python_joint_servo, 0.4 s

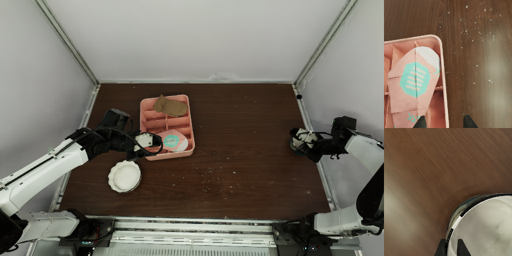R joints -21 96 57 -40 -21 -70, 319 -459 60, 29 27 -92, 77 -64 6, 13. L joints -29 84 62 -37 29 52, 268 150 167, 14 -65 -75, -99 -6 -13, 37. Camera 2 -19 820, 48 3 -88, 2 -100 -2
right.servo_j([-0.366, 1.672, 0.991, -0.700, -0.374, -1.223])
right.gripper.move(0.013)
left.servo_j([-0.514, 1.469, 1.076, -0.644, 0.514, 0.903])
left.gripper.move(0.037)

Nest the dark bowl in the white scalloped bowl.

right.servo_j([-0.361, 1.677, 0.989, -0.698, -0.372, -1.218])
right.gripper.move(0.000)
left.servo_j([-0.764, 1.349, 0.816, -0.232, 0.230, 0.685])
left.gripper.move(0.046)
